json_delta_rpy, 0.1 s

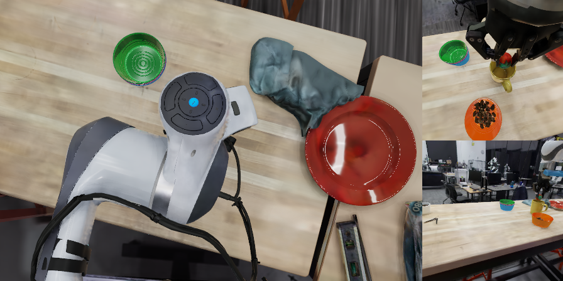R 506 -109 134, -1 1 -100, -42 -91 0, 39. Camera 455 -133 823, 5 0 -100, 5 -100 0

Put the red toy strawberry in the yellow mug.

{"arm": {"position": {"x": 0.2, "y": 0.2, "z": -9.4}, "grip": 0.00}}
